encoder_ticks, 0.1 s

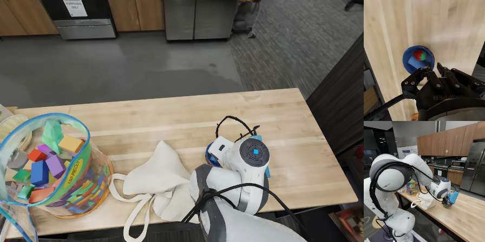R joints 8 -10 -39 -149 -4 155 -106, 432 -234 82, 23 -6 -97, -95 19 -24, 27. Camera 229 -10 826, 51 -14 -85, -27 -96 0
2144,1933,1607,355,1997,3809,843,27

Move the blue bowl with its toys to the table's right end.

2160,1954,1595,358,2036,3821,822,26
